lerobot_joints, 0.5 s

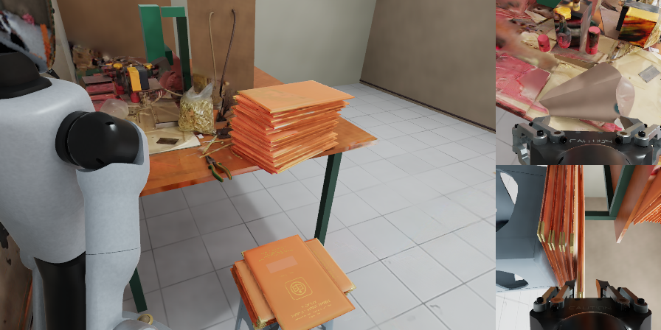R joints -94 71 39 40 -68 17 79, 123 -522 -276, 96 -27 3, -3 1 100, 31. L joints 51 63 5 -102 -114 19 48, 418 435 267, 52 -25 -82, -39 -92 3, 101. Camera -380 -614 590, 80 30 -52, 36 -93 1
{"right_j1.pos": -93.9, "right_j2.pos": 71.1, "right_j3.pos": 39.3, "right_j4.pos": 40.2, "right_j5.pos": -68.3, "right_j6.pos": 17.5, "right_j7.pos": 79.0, "right_grip.pos": 30, "left_j1.pos": 50.6, "left_j2.pos": 63.4, "left_j3.pos": 4.8, "left_j4.pos": -102.4, "left_j5.pos": -113.8, "left_j6.pos": 19.2, "left_j7.pos": 48.0, "left_grip.pos": 100}

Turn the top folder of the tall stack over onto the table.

{"right_j1.pos": -103.4, "right_j2.pos": 71.7, "right_j3.pos": 42.2, "right_j4.pos": 54.9, "right_j5.pos": -65.7, "right_j6.pos": 16.2, "right_j7.pos": 73.6, "right_grip.pos": 38, "left_j1.pos": 50.6, "left_j2.pos": 63.4, "left_j3.pos": 4.8, "left_j4.pos": -102.4, "left_j5.pos": -113.8, "left_j6.pos": 19.2, "left_j7.pos": 48.0, "left_grip.pos": 100}
